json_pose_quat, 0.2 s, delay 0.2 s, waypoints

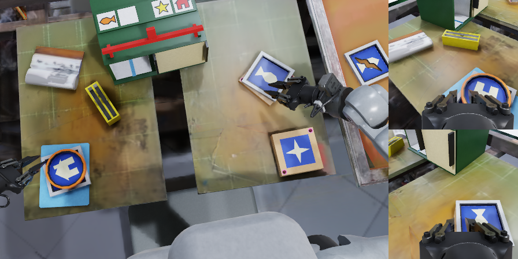R 454 -273 69, 48 51 -71, 73 -69 0, 24. L 365 382 71, 45 -54 -71, -77 -64 0, 23. Camera 112 5 1153, 24 -4 -97, -18 -98 0
{"right": {"position": [0.454, -0.273, 0.069], "rotation": [0.152, -0.850, -0.366, -0.349], "gripper": 0.024}, "left": {"position": [0.365, 0.382, 0.071], "rotation": [0.162, 0.836, -0.393, 0.348], "gripper": 0.023}}

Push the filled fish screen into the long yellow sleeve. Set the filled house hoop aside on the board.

{"right": {"position": [0.462, -0.265, 0.050], "gripper": 0.026}, "left": {"position": [0.371, 0.371, 0.052], "rotation": [0.165, 0.834, -0.393, 0.350], "gripper": 0.022}}
